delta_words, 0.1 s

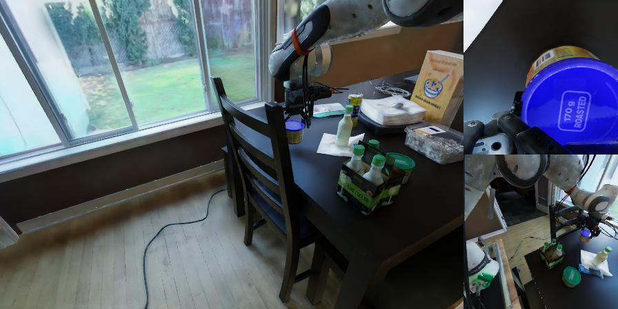R 208 414 795, 0 100 0, -97 -1 -26, 82. Camera 494, -4 54 84, 100 8 0

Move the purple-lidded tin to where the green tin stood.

R right 1 up 1 tipaway 0 close 12
